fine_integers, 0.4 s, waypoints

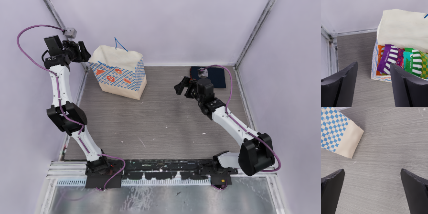R 378 -126 232, 86 37 -35, 17 -85 -49, 88. L 541 414 330, 89 -17 -42, -17 -98 5, 51. Camera -165 -12 972, 50 1 -87, 0 -100 -2
37835,-12554,23173,-22192,1551,-13616,8840,54126,41358,33040,25360,-1777,16108,5122

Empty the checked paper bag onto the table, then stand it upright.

37835,-12554,23177,-22191,1551,-13617,8840,55609,41082,34132,24877,-2600,16805,5040
